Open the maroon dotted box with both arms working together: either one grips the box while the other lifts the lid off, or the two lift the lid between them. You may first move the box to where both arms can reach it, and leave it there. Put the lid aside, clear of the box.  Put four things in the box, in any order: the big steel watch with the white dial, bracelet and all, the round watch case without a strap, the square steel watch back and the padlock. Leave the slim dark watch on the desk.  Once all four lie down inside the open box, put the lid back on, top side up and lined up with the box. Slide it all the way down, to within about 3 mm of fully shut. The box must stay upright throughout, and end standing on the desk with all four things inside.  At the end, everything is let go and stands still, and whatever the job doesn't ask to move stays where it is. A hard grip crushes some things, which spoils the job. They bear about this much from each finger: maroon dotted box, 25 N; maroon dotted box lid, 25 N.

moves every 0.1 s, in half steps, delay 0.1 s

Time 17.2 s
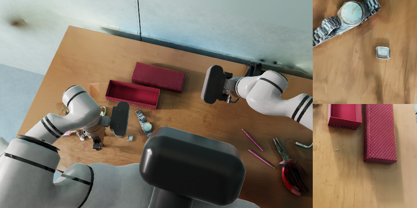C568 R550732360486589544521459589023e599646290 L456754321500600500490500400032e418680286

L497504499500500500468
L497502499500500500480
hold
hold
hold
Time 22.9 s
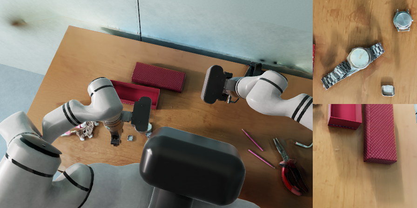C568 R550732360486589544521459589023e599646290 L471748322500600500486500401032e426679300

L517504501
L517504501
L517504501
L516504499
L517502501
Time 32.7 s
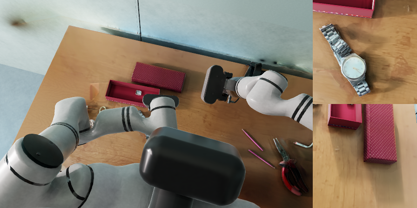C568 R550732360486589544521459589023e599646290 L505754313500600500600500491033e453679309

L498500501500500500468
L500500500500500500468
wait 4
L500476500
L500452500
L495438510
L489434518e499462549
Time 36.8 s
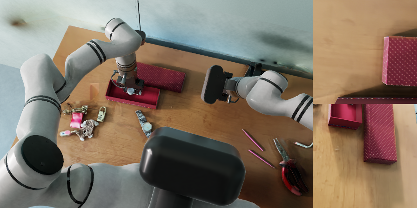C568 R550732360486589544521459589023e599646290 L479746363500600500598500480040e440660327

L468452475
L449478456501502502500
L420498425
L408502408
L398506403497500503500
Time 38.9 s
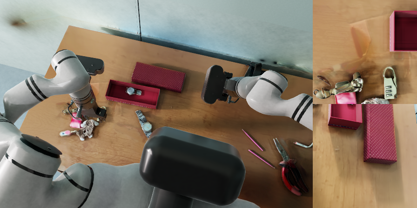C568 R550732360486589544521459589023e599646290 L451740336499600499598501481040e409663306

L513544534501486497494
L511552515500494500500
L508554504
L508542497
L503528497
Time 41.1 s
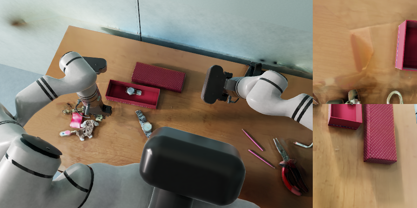C568 R550732360486589544521459589023e599646290 L454748341501600500599499488022e413666307

L506454519500520500490
L506476517500536500490
L507488521501550502490
L513490527501564502490
L518492534500568500490
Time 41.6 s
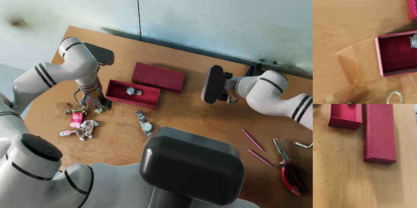C568 R550732360486589544521459589023e599646290 L456740344500600499591500459022e414661313

L518494536500566500490
L516496537502564499490e523488526
L519496538502566499490e525490525
L520498535500566500490
L524498534500566500490
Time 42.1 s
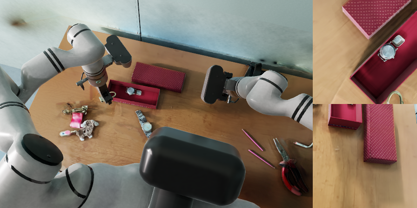C568 R550732360486589544521459589023e599646290 L459739353500600499549500413022e419656321

L524498534500566500490
L524498534500566500490
L522500528502560499490
L518502523502554499490
L512514517500534500490
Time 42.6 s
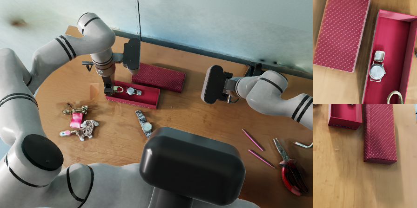C568 R550732360486589544521459589023e599646290 L464740361499600500492500400022e425653326

L511524515500516500490
L506540506500508500490
L503548501
L497540499
L494530500
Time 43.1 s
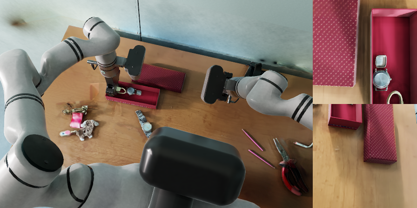C568 R550732360486589544521459589023e599646290 L465748363499600500479500402022e429655327

L496514501500500500514
L499506498500500500506
hold
hold
hold
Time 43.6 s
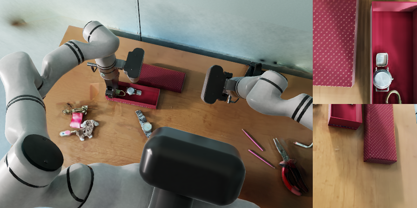C568 R550732360486589544521459589023e599646290 L464751363499600500479500402028e430656326

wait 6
L500478500
L502454499
L503438501
L506434500
L515454493500518500500
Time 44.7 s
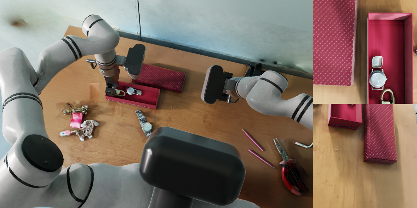C568 R550732360486589544521459589023e599646290 L466742362499600500479499402028e428653327

L518472490500534500500
L532484475500550500507
L542486469500562500507
L549488463500566500512
L551490462500564500508
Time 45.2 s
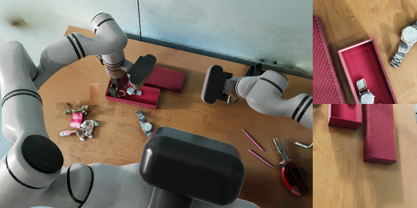C568 R550732360486589544521459589023e599646290 L473736357499600500442500419034e429650329

L549490463498562501511
L546490468498558501507
L534492476499542498507e520506504
L523496482499528498500e513508500
L508498493500512500500
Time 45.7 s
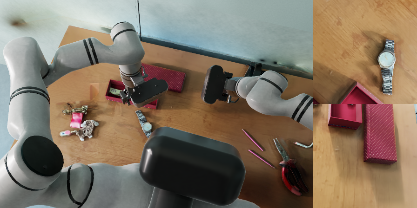C568 R550732360486589544521459589023e599646290 L484734349500600500411500455048e435650331

hold
hold
hold
L510516480
L521532457
L533550428
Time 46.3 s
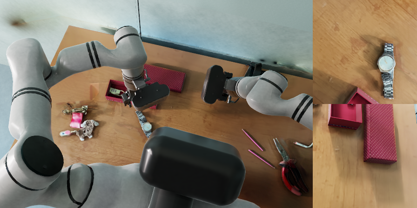C568 R550732360486589544521459589023e599646290 L486736346499600500410500457049e436652330

L539560420
L531564435
L522562459
L509548484
L504534492
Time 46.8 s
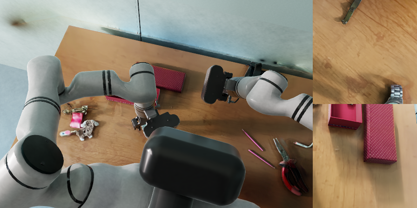C568 R550732360486589544521459589023e599646290 L492750332500600500409499458049e441661326

L500516500500500500460
L499506498500500500460
L502500499500500500462
L500500500500500500468
L500502500500500500468
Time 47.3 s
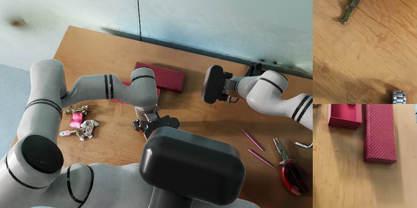C568 R550732360486589544521459589023e599646290 L493753332500600500409500458033e441663325

L500502500500500500468
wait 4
L500476500
L500450500
L499422504
L496410508
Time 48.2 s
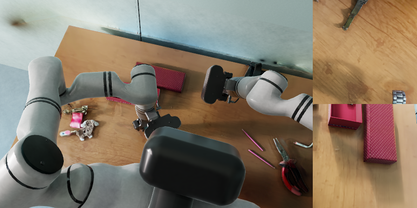C568 R550732360486589544521459589023e599646290 L493747331500600499409500458033e441661326

L497426516502496499490
L495450523503492501490
L492470534501468502490
L495480542500446500490
L491490554500434500490
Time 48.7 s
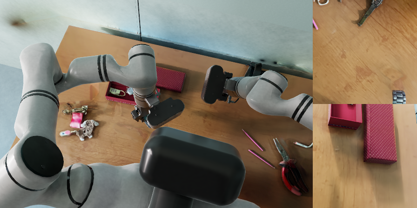C568 R550732360486589544521459589023e599646290 L493733336500600499417500444033e441654330

L490496558500432500490
L489498563503430501490
L491498562502432499490
L494498557500436500490
L495500554500438500490e521506499
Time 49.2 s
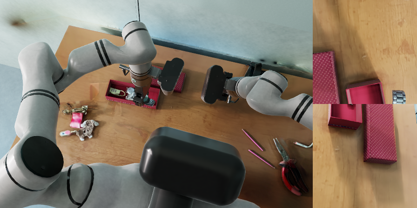C568 R550732360486589544521459589023e599646290 L490733351500600500467500406033e442654330

L500508538502456499490e518510496
L499518522500474500490
L501540510499488498490
L502560506
L501566497
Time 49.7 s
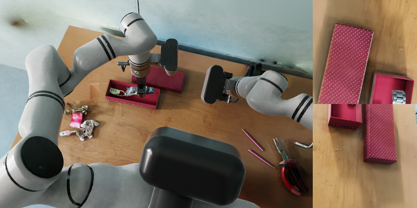C568 R550732360486589544521459589023e599646290 L489738359500600501495501400033e445656330

L503560497
L508542497
L511530494
L508514497500500500514
L504504499500502500506
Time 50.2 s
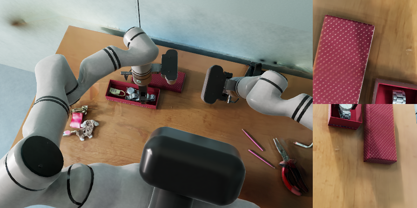C568 R550732360486589544521459589023e599646290 L490750358500600500496500400033e448661327

L501498502500502500505
hold
hold
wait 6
L500474500
L498448501
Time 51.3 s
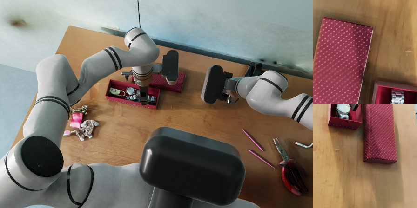C568 R550732360486589544521459589023e599646290 L490750358500600500495500400039e448661327

L492436513501500497500
L482436521503502497500
R478498503496500501500 L458450552509510489500
R456498506494502500500 L441466577510518480500
R415496511492502501506 L419474592511518477500
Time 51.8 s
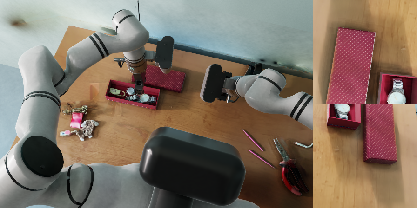C568 R549732361487590543522461589023e597646292 L487736364507600503487504401039e440655329

R392496513489502499506 L420472596513518475500
R404496509492500501505 L436478574511510482505
R429496503494498500500 L456486551506504487505
R470500499 L486494522504504492500
R485498501 L492496509
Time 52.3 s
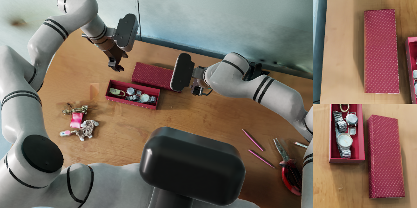C568 R530731363488592537524467591028e581646301 L472731381524597508475514404042e428651328

hold
hold
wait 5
R497520509 L506522504
R494540521 L511542509
R489560529 L521566506
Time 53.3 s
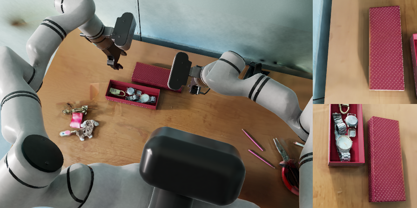C568 R529734365488592537523467591029e577647301 L472733383524597510476516404043e429652328

R484572533 L528576508
R484564520 L524566503
R482548508 L520548497
R484536503 L516536497
R488532502 L511534496
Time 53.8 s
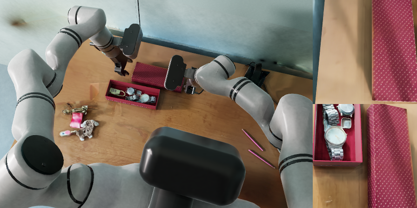C568 R527748371488592536523467591029e566653301 L476748385524597510476516404043e438656328

R484518501 L513520496
R482506502 L519506494
R477498506 L525500492
R473498507 L528502491
R472498505 L525502492
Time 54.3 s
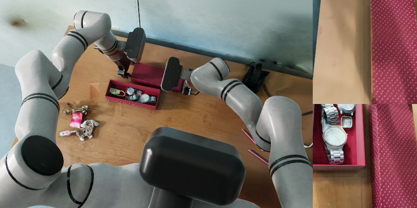C568 R526752372490593536524467591029e560655300 L477751385523597510477516404043e440658328

R473498501 L524500490
R475476500502500506500 L524480490
R475456500502500506500 L524460490
R477434506504496507500 L523438494
R474426504504496507500 L523428492
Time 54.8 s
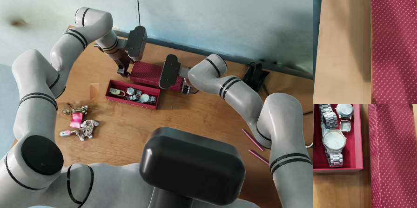C568 R525747371491593535524468591029e561653301 L477746384521597510476515404043e437657328

R464442493508496506500 L510442480503502495500
R454462482513496506500 L499460466507500496500
R427484457518492509500 L472482440514500497500
R411496441522492508500e509508495 L456492424518500496500
R399500432522488509500e490518495 L447500417518500498500
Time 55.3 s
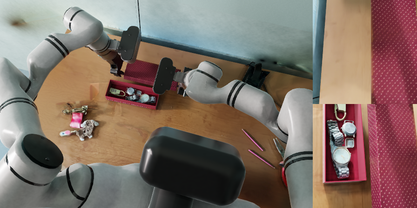C568 R520739365491589544525460588029e569650302 L471736377520596519477523405043e422657321

R401498436522488509500 L447500418518500498500e417528397
R418498449517490507500 L466500436513500496500e446524415
R433496463513490506500 L481502449507500496500
R456494483506492506500 L506498473
R468494492502494506500 L518500484
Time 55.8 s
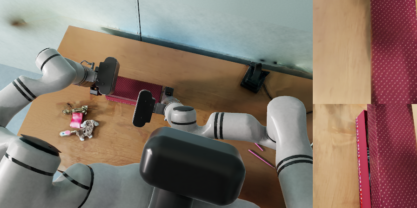C568 R506740353488583555523448583029e565655300 L457736364517593532479535409043e405661302

R474492498502496506500 L525498492498504494500
R474492498502496506500 L525498492498504494500
R475492500502494506500 L525498492498502494500
R475492500502494506500 L525500492498502494500
R474492498503496508500 L525500492498504494500
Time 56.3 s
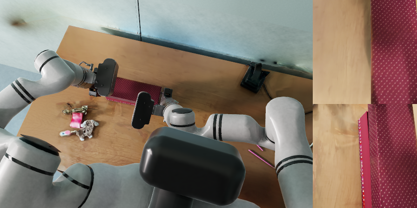C568 R506740353488583555522448582029e565655300 L457736363517593532479535409043e404661301

R474492498503496508500 L525498492498504494500
R476492497502494506500 L527498491498504494500
R477492499502494506500 L527498491498504494500
R477492499502494506500 L527498491498504494500
R476500497500496506500 L526506489498504494500
R478508497500496506500 L528514489498504494500
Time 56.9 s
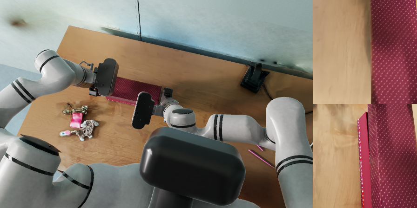C568 R506740353488582556523448582029e565656300 L457736363517593532478535409043e404662301

R479512494500494506500 L530520488498502494500
R479512494502494506500 L530520488498502494500
R473504503502496506500 L523512494498504494500
R466498507500496506500 L517504501498504494500
R464494512500494506500 L514500504498502494500
